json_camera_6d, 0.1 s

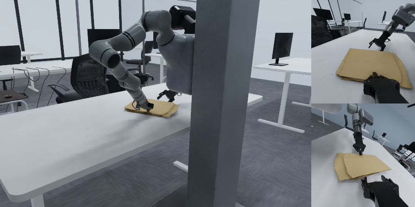R 41 -16 1477, -77 62 -12, -57 -60 56, 64. L -40 31 1344, 25 39 89, 94 11 -31, 0. Camera 445, 0 -96 -29
{"right": {"position": [0.041, -0.016, 1.477], "rotation": [-0.272, -0.501, -0.822, -0.574, -0.602, 0.556], "gripper": 0.064}, "left": {"position": [-0.040, 0.031, 1.344], "rotation": [0.215, -0.914, 0.344, 0.945, 0.106, -0.310], "gripper": 0.000}}

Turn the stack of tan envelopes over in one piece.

{"right": {"position": [0.042, -0.015, 1.466], "rotation": [-0.168, -0.427, -0.888, -0.584, -0.683, 0.439], "gripper": 0.064}, "left": {"position": [-0.041, 0.036, 1.343], "rotation": [0.215, -0.909, 0.358, 0.946, 0.102, -0.308], "gripper": 0.000}}
